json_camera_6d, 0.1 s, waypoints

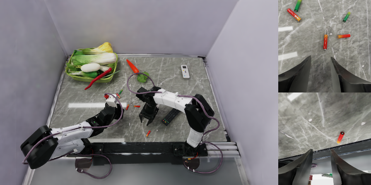R 38 178 938, -9 63 78, 88 41 -23, 38. L -121 105 963, 33 -48 81, 94 7 -34, 39. Camera 953, 2 -52 -85
{"right": {"position": [0.038, 0.178, 0.938], "rotation": [0.458, -0.666, 0.589, 0.885, 0.407, -0.227], "gripper": 0.038}, "left": {"position": [-0.121, 0.105, 0.963], "rotation": [-0.107, -0.875, -0.473, 0.937, 0.071, -0.343], "gripper": 0.039}}

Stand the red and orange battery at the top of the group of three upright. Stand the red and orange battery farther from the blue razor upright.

{"right": {"position": [0.064, 0.214, 0.920], "rotation": [0.507, -0.594, 0.624, 0.850, 0.467, -0.246], "gripper": 0.038}, "left": {"position": [-0.099, 0.088, 0.973], "rotation": [0.023, -0.820, -0.572, 0.953, 0.191, -0.234], "gripper": 0.038}}
